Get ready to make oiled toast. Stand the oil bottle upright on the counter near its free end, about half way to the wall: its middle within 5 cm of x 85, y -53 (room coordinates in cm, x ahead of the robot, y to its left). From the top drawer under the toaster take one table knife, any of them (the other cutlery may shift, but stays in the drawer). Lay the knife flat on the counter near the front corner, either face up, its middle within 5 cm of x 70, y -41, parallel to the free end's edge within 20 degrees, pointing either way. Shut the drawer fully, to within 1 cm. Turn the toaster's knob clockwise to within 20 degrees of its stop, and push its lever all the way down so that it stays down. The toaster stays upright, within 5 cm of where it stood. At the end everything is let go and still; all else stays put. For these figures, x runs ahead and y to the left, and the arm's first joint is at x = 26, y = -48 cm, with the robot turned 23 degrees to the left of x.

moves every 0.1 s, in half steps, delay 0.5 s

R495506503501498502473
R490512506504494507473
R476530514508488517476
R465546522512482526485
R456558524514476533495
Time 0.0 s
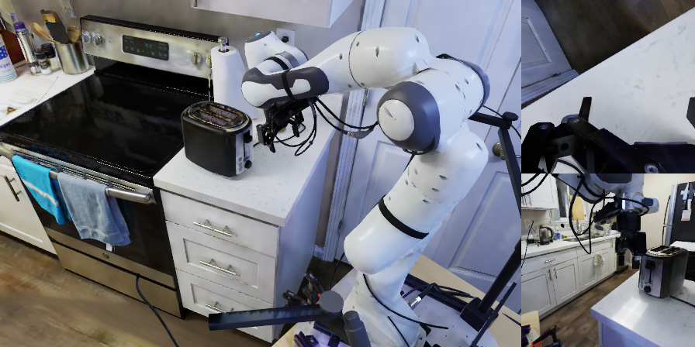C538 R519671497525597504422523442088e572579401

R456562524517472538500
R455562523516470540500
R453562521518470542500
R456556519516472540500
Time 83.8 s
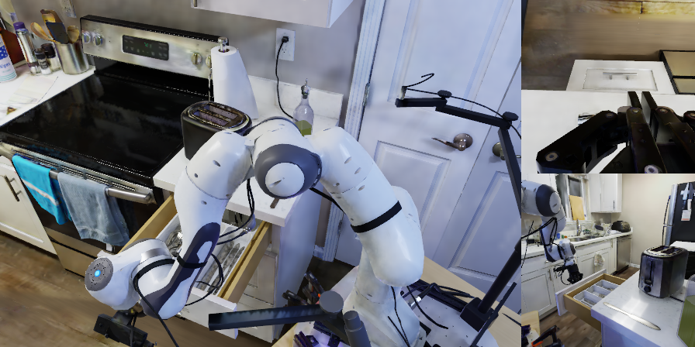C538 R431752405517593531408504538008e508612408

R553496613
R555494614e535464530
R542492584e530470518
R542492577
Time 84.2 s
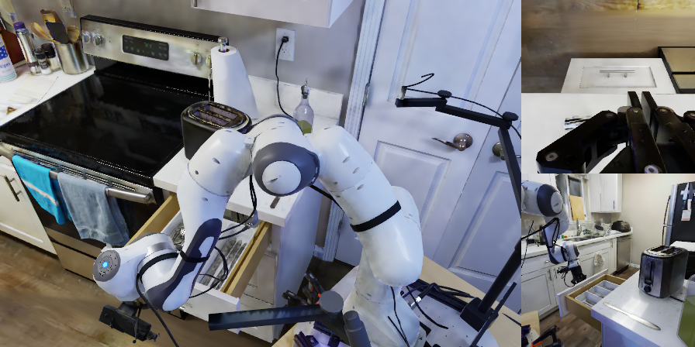C538 R432754413516594531408502540008e509612411

R541492573501496504500
R544494576498496506500
R536494559499496504500
R540494568
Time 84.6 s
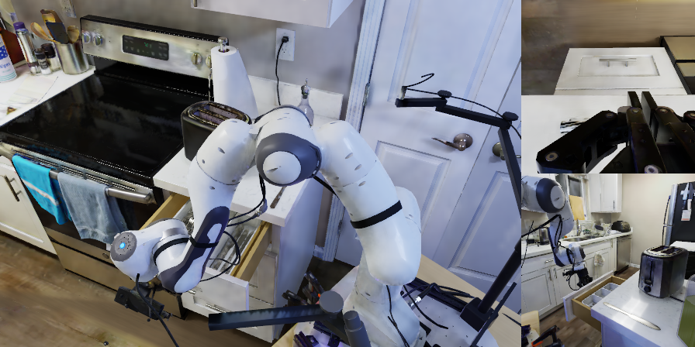C538 R438754430517594531409503541008e512609415

R544494578
R548494585501494504500
R540494568501494504500
R543494573
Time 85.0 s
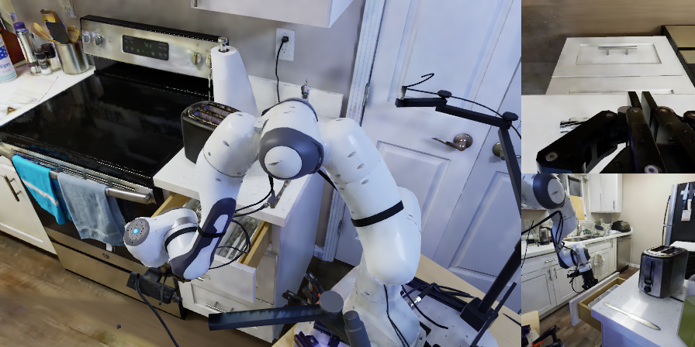C538 R442754438516594531409502541008e514607418

R544494576
R546496583
R537496562
R542496569
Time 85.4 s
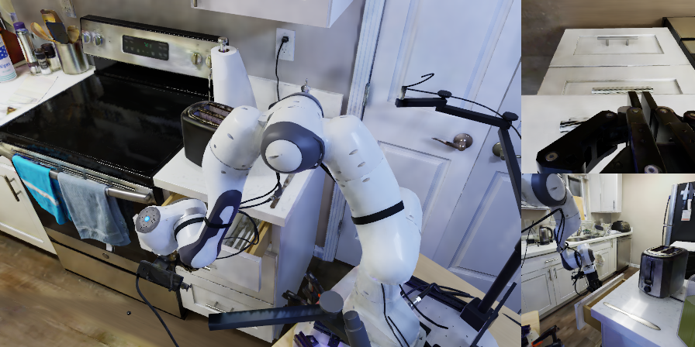C538 R446754448516594531409502540008e516606421

R543496573
R544496576
R547496581
R548496583
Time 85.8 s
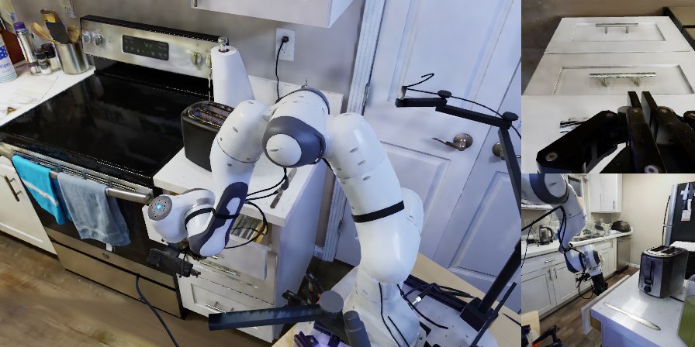C538 R451754459515594532408501540008e518605425

R546496576
R542496569
R533496548
R523496531
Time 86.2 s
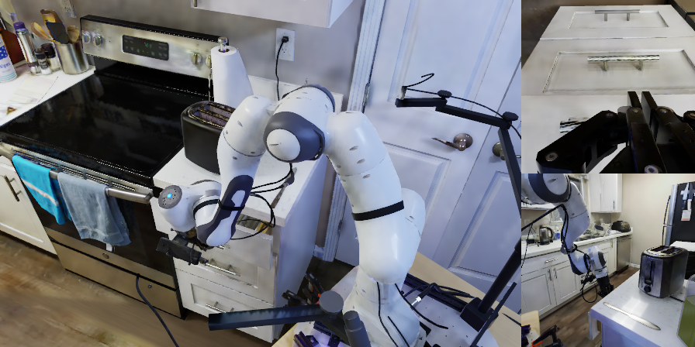C538 R455754470515594532408501540008e520605428

R515492514
R513488507
R502474484
R492460459
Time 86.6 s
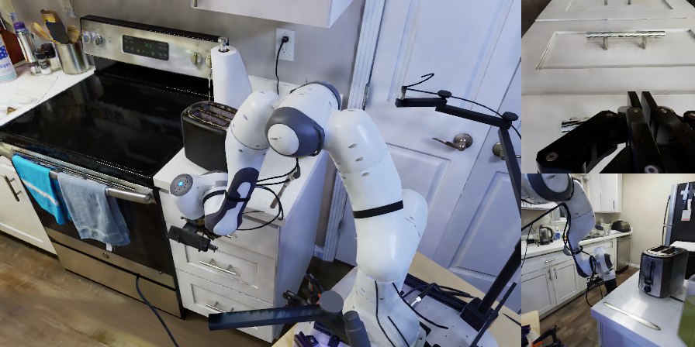C538 R460754480515594531408501540008e522605432

R486452445
R481428425500498500540
R478410409498500499540
R482384410498502501540
R487362418498500501540
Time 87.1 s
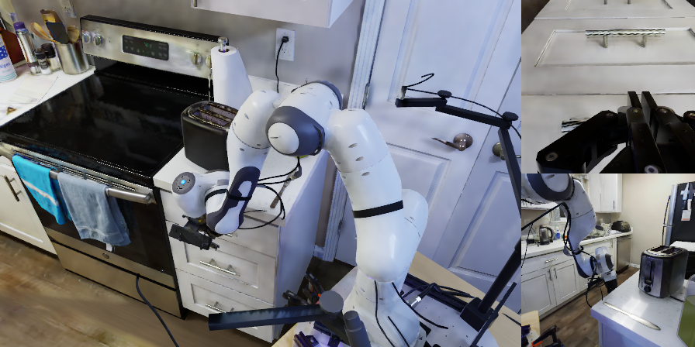C538 R459752479514594532408501539008e524603431

R501394442498498499540
R510436463500498500540
R516478477498498499540
R517504484496498499532
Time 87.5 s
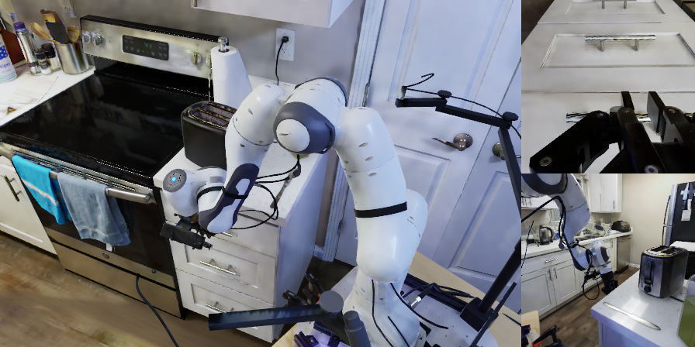C538 R453739470514594532408501540034e528598425

R512512485496498499523
R508510486498498499514
R503506488498498501505
R500502492
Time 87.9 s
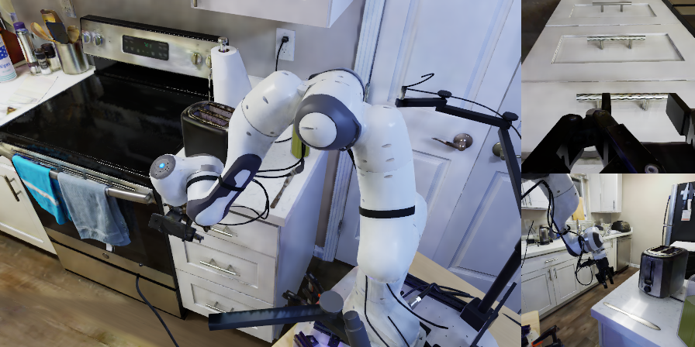C538 R452727466514593533408500540065e533592421

R497500497
hold
hold
hold
